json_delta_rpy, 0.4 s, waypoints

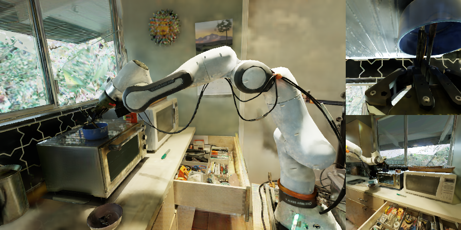R 833 171 331, 76 11 -65, -13 99 2, 11. Camera 193 758 508, 37 -90 -22, -93 -37 -5

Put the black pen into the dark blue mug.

{"arm": {"position": {"x": -0.9, "y": -2.9, "z": -1.1}, "rotation": {"roll": -0.8, "pitch": 0.5, "yaw": -0.2}, "grip": 0.00}}
